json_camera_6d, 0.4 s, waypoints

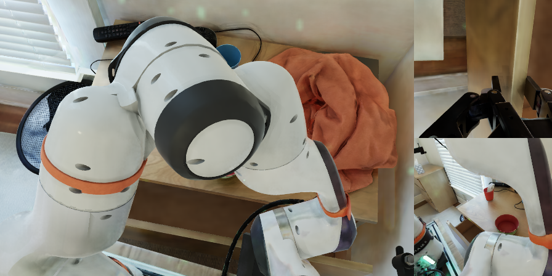R 177 285 973, 6 10 99, 17 -98 8, 34. Camera 957, 0 -42 -91
{"arm": {"position": [0.177, 0.285, 0.973], "rotation": [-0.983, -0.167, 0.079, 0.173, -0.981, 0.084], "gripper": 0.034}}

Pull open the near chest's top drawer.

{"arm": {"position": [0.172, 0.290, 0.968], "rotation": [-0.981, -0.179, 0.072, 0.186, -0.976, 0.108], "gripper": 0.034}}
